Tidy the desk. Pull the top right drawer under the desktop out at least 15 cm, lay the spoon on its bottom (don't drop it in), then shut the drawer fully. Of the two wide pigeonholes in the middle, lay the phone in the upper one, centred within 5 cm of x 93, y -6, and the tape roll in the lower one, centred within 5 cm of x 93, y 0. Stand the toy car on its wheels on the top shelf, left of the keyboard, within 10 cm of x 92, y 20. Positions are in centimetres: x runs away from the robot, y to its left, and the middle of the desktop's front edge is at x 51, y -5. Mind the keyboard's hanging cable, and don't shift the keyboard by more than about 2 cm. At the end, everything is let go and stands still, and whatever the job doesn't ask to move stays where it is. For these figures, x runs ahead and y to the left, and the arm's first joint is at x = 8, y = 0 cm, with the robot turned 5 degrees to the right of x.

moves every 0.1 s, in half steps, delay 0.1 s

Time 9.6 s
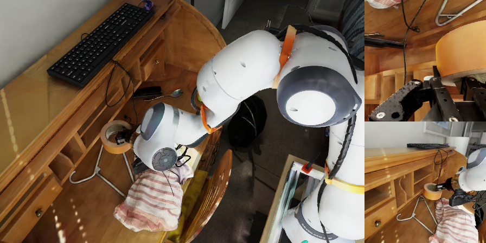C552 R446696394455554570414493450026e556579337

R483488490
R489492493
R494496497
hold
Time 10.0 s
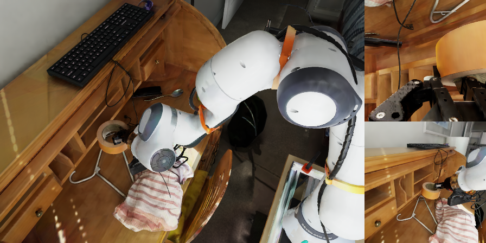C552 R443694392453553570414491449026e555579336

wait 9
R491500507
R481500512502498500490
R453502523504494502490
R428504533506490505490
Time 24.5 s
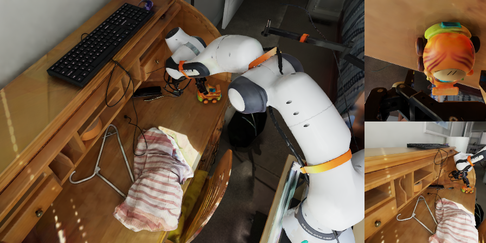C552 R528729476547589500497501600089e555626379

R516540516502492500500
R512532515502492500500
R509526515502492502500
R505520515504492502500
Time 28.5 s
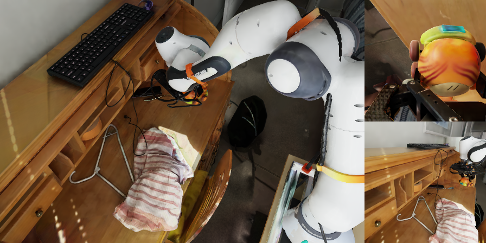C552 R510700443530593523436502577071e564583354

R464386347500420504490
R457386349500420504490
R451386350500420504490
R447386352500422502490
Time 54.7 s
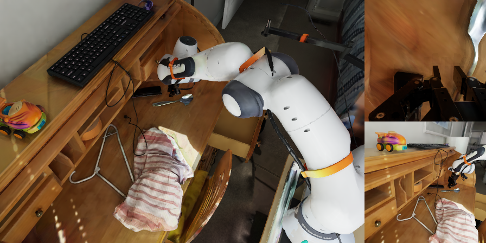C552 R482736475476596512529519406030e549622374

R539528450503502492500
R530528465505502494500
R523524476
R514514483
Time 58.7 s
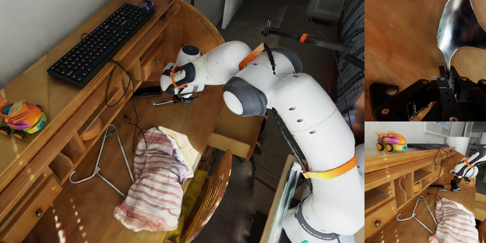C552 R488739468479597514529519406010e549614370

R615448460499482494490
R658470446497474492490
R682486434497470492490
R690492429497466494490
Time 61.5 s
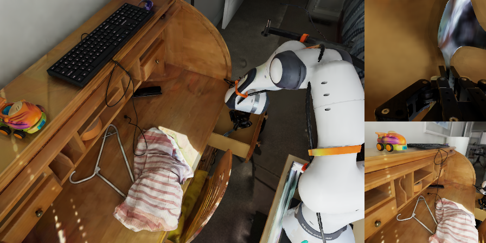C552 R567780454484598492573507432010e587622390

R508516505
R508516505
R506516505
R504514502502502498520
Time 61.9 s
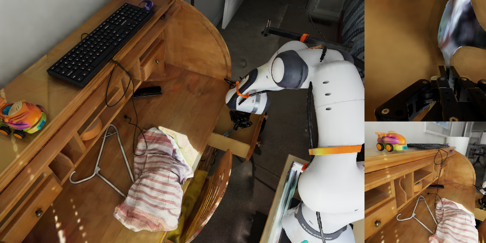C552 R568780454484599493573507432010e588623391

R502512500502502500520
R502506500500502500520
R502502500500500500511
hold
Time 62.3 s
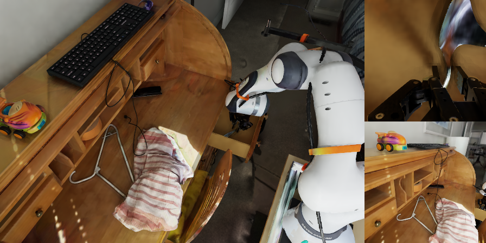C552 R568782454485599494572507431029e589624391

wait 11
R500486496
R500472496500502500500
R501434492498504500500
R501396486498506500500
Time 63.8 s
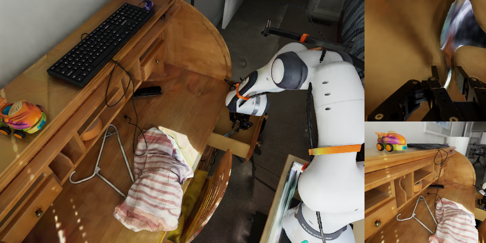C552 R568782455485599495572507431030e589623391

R504352476496512498500
R508320465496516498500
R529328449494528497500
R551350435492538497500
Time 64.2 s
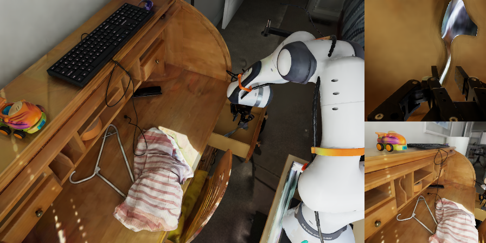C552 R567765456484599496569508428030e589611386

R581392418490554499500
R600426408490566499500
R612450405490574501500
R616460411492578501500e546432446
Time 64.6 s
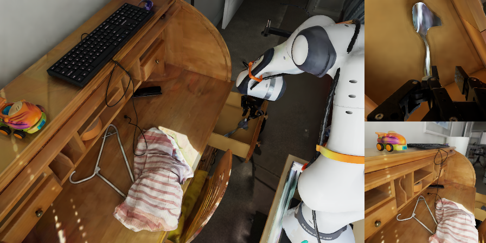C552 R577750448483598495550504413030e592596378

R606470425496576500500
R595476433498574500500
R578494444498574502492
R565512452500574502492
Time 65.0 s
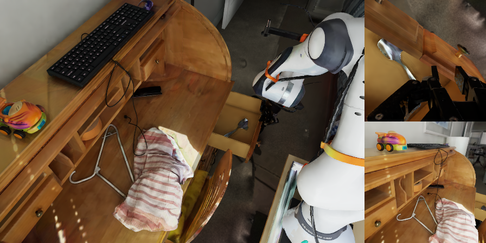C552 R594748438482598498515501401029e599590374

R547548471500576502480
R536580486502576504487
R516596502502566504480
R505602513502558502490
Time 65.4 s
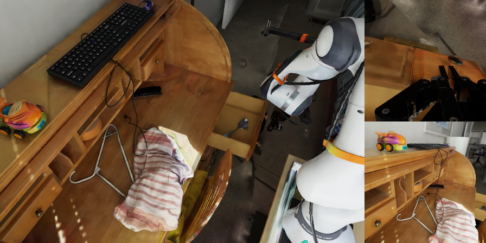C552 R601754432480598504480500402009e604592375

R485576527502540502492
R470548535502526500500
R464522536502516500500
R466506537502512498500
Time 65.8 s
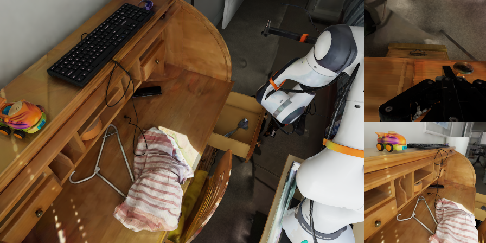C552 R599765433479598507464498407000e607601381

R464500534504508498500
R458502532504508500500
R436504540506506505500
R406504553507506511500
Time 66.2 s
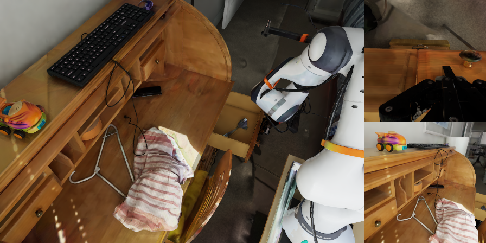C552 R593765437478597508462499407000e605602382

R375504565510506517500
R353504575512506519500e496544524
R349502577512506521500
R353502575510506521500
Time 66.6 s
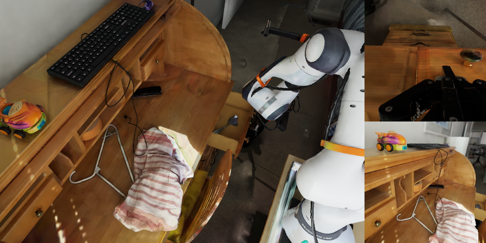C552 R579765443472595511462500407000e603606384

R372502567508506519500
R389504563507506515500
R408506555505506511500
R420506550503506506500
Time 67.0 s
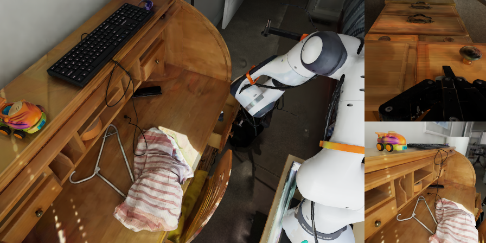C552 R559764451463592515462500407000e601611387

R433506543502506502500
R442506536502506500500
R457506532
R467506527
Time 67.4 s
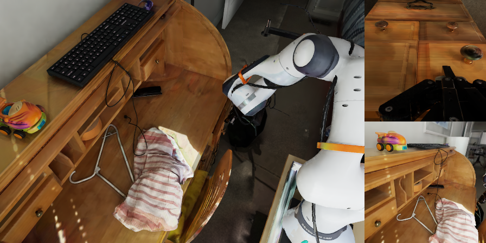C552 R552765455462591516461500408000e598613388

R476506522
R482506520
R488506519
R490506517
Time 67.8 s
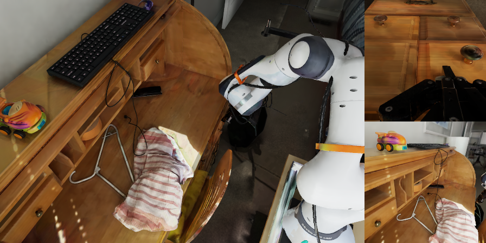C552 R549765456462591516461500408000e595614388

R492506515
R492506515
R493506513
R491506511
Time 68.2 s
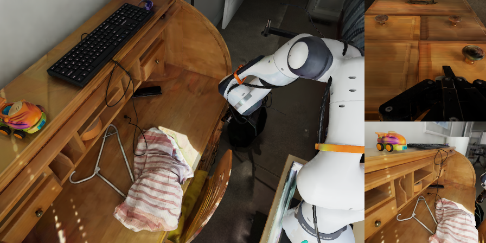C552 R549765457462591517460500408000e594614388

R491504507
R494502503
hold
hold
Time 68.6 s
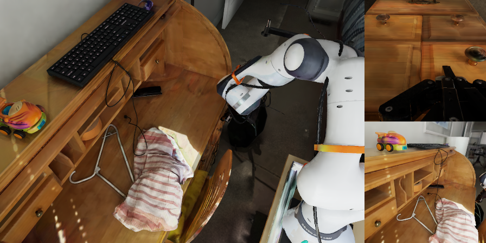C552 R548765458463591517460501408000e593615389

hold
R511498493498500498500
R521496488496500496500
R553490471493500485500
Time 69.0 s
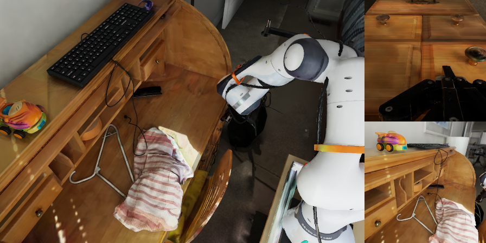C552 R548765458463591517459500409000e592615388

R585482453488500477500
R590450443485506470500
R579416436483510468500
R545366438483520468500
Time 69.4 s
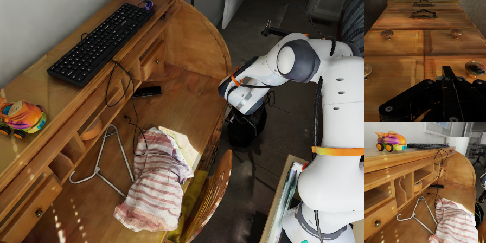C552 R556765456471595513458500409000e586611386

R517328437483528470500
R484312442487540474500
R466312444488550479500
R453346451493556487500
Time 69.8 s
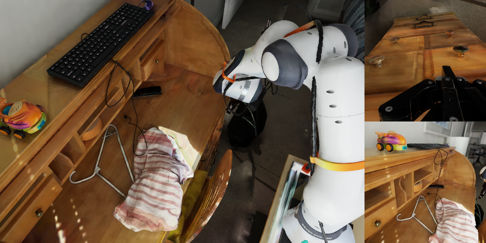C552 R553744455485598510446500416000e570596372

R450380459499558494500
R440418474504562498500
R433444487508564503500
R415462503513564507500
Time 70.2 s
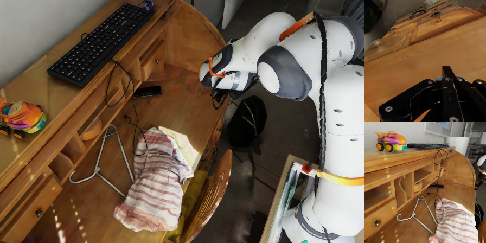C552 R536724453489598515424502435000e562586357

R399470522519562510500
R389480543527552513500
R383494558529544513500
R384512574533528515500
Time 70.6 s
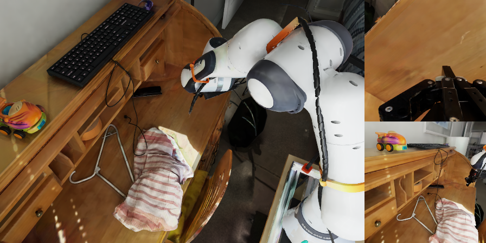C552 R515716455487595527409499459000e554587351

R384524589535516516500
R383538600539498516500
R378548608541486516500
R386552609541476516500
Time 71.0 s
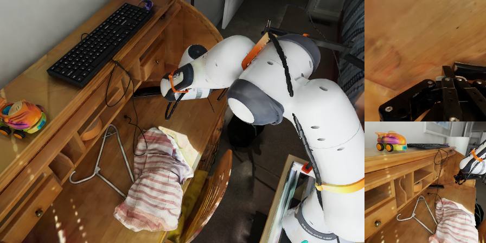C552 R491715464479588543407497462000e545597352

R400554612539470514500e510626614
R427546605533474511500
R446536597529478511500
R461526582525482509500
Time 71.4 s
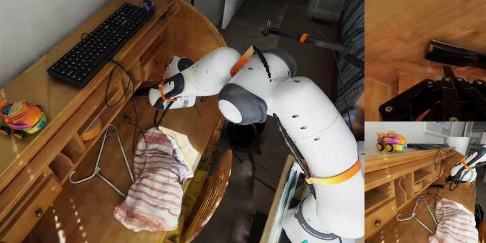C552 R471721475466577553414497449000e542612363

R465518569521482508500
R474514556517486506500
R483512548516488504500
R496510542514492501500
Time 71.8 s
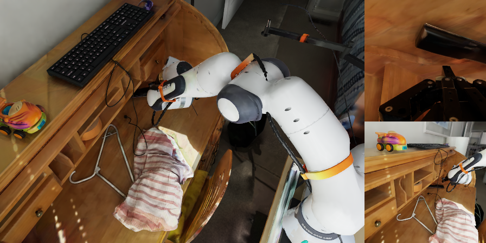C552 R463724482458572556418497442000e544623370

R502508534512494501500
R511508527510496501500
R518506524508496499500
R524506523508498499500
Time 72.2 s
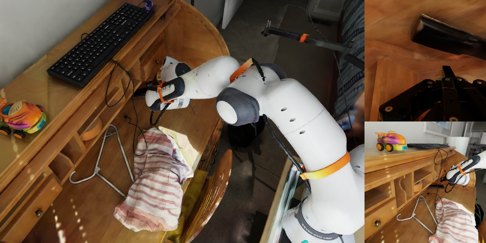C552 R460724484456569557420498440000e544627371

R526506521506498499500
R526506519506498499500
R528506517506498499500
R527506515
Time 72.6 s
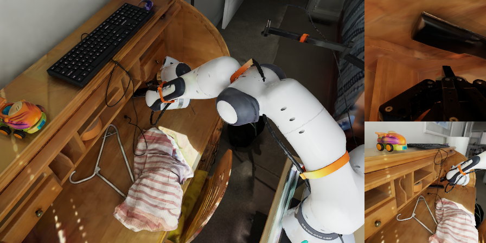C552 R460724485455568558420498440000e545629372

R519506508
R508502499
R499500492
R495498489
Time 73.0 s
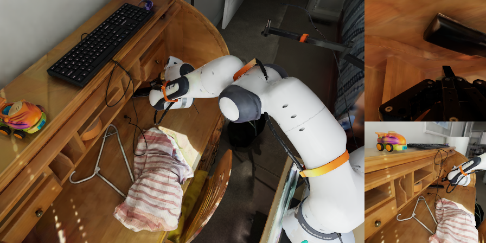C552 R463725488455567559420500440000e547629374

R499498492
R503500494
R504500496
R502498496
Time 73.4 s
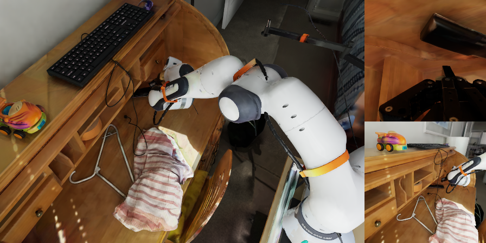C552 R462725487455567559420500439000e547629374

R502496498
R502496498
R502496498
R502496498
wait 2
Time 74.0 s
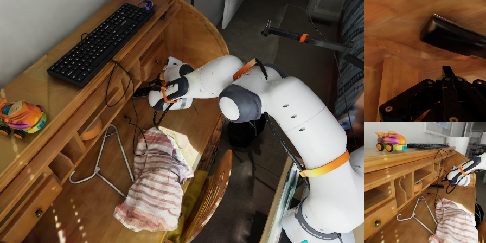C552 R462725486455567559420500439000e547629374

hold
hold
hold
hold
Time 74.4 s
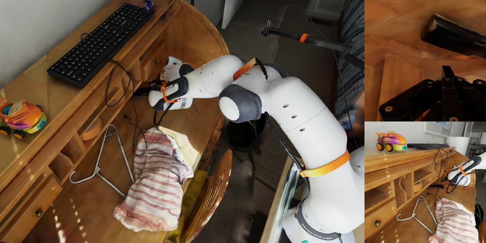C552 R463725486455567559421501439000e546629374

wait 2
R500504504
R499508508
R498520518498500500500
R497532530
R494544540496500498500
R489552549
R483550547
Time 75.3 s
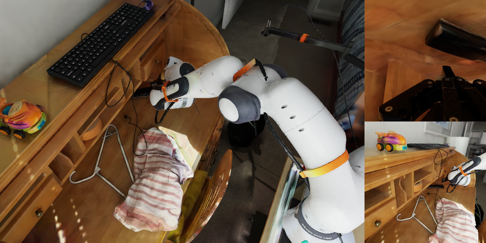C552 R464728488457569558420501440000e546631374

R478544542500500502500
R474540536
R473536531500498502500
R473532529500498500500
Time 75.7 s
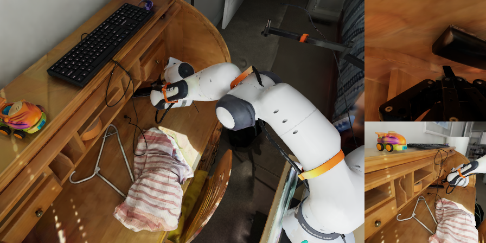C552 R464733492458571557420500440000e546638375

R475532528
R477528526500500500500
R480526522
R484522518
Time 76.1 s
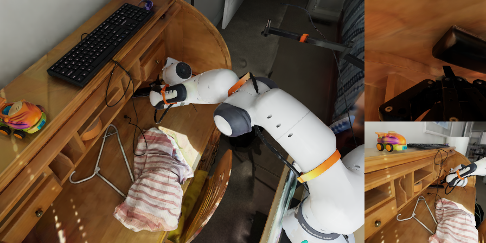C552 R462736494459572556420501440000e545645374

R486518515
R489514513
R491512511
R493514507
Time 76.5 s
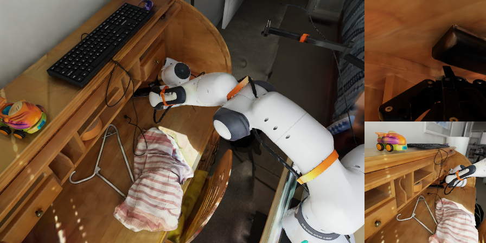C552 R461737495459572556420501440000e545648374

R496518504
R498518498
R501518492
R504514482498498500500
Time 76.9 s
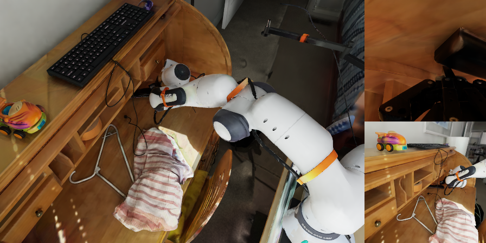C552 R461739495459572555420501440000e545649374

R507512473496498498500
R508508459494498497500
R509500449494498497500
R511494437
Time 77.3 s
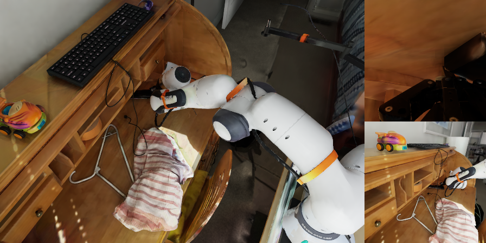C552 R463742493460574555420501440000e544648374

R512494425496496498500
R509494414496490498500
R508494406496486498500
R504494404496484500500
